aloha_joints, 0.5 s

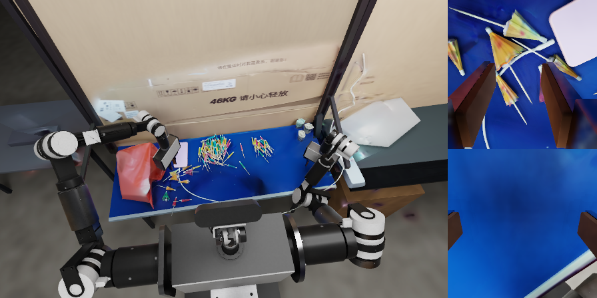R joints 140 -95 -66 -112 -46 149 -10, 407 -469 51, 2 -2 -100, -70 -72 0, 74. L joints -40 80 50 -92 42 -57 73, 479 224 103, 0 0 -100, 86 -52 0, 29. Camera -160 13 1218, 53 -3 -85, -11 -99 -3
[-0.702, 1.402, 0.878, -1.601, 0.741, -0.999, 1.266, 0.39, 2.440, -1.662, -1.160, -1.956, -0.797, 2.594, -0.172, 1.00]

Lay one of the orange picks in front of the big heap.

[-0.767, 1.475, 1.016, -1.713, 0.629, -0.835, 0.733, 0.35, 2.440, -1.662, -1.160, -1.956, -0.797, 2.594, -0.172, 1.00]
